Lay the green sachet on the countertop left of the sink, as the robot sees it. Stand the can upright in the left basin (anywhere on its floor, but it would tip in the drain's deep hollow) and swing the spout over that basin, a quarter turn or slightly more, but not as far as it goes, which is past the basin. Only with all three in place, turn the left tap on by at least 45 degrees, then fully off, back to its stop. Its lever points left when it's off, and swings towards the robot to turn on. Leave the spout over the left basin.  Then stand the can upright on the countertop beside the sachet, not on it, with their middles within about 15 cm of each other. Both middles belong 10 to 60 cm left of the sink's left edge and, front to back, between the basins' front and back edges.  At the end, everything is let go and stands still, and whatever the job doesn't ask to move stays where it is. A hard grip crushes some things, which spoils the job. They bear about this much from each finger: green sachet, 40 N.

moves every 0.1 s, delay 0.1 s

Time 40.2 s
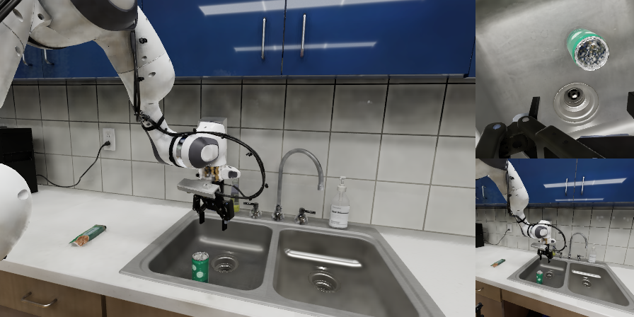C509 R484589433505600507413501550087e432458345

R542484506510505489495
R544485508510505489495
R546484509511504489500
R548483509511504489500
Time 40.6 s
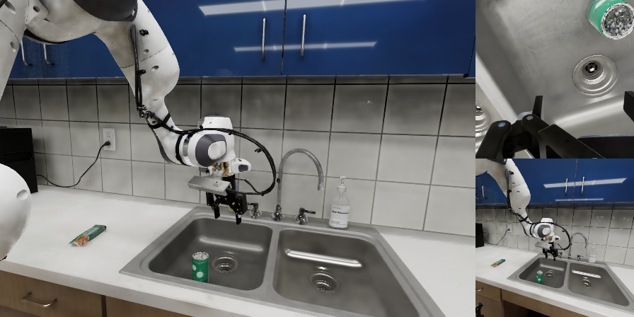C509 R496584434514598516416503554082e433457343

R548483509511503489500
R548482509511503488500
R548483510511502489500
R548483510511502489500
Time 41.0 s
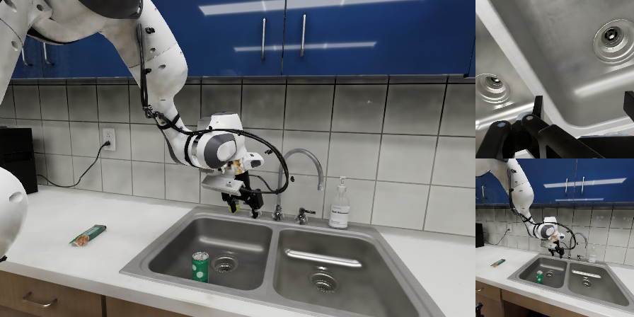C509 R511578436524593526419505558082e436457342

R548485511511502489500
R533491512509501492500
R533493514509501493494
R535492517510501492494
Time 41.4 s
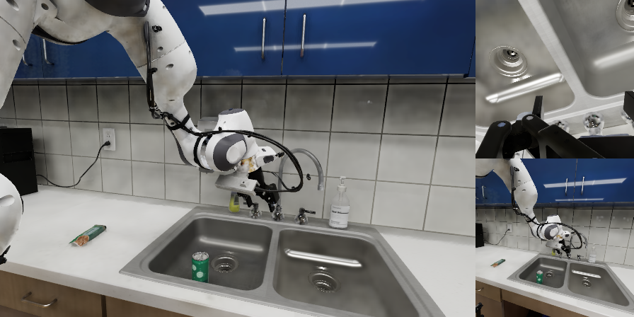C509 R523573436532589533421506561081e439457341

R543490518511502491500
R535494517509502493500
R538493518509502493500
R540491520510501492500
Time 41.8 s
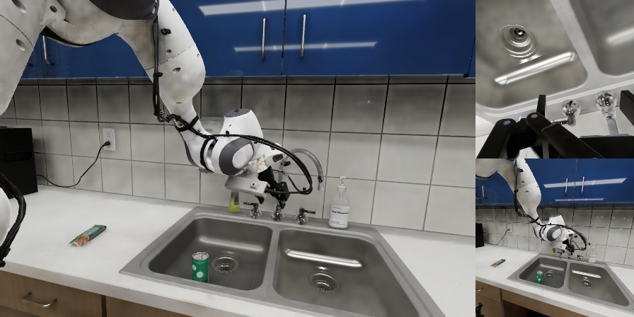C509 R532569436538583540423505564076e444458341

R546489522512501491500
R551488521513502490500
R554488520513502491500
R554489521513502491500
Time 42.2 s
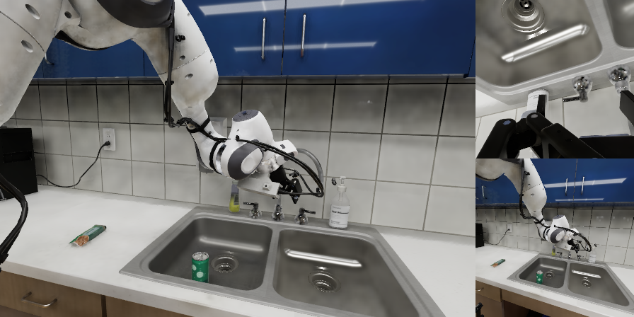C509 R545564438546575548425504566076e450461340

R553490524513502491495
R553491528512502492495
R550493530511501492500
R550495535510500493500
